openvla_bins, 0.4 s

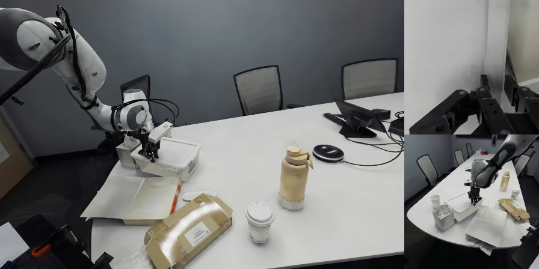R -231 117 959, 12 84 53, -43 53 -73, 25. Camera 653, -12 -88 -47

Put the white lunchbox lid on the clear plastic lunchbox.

125 125 133 128 128 128 1
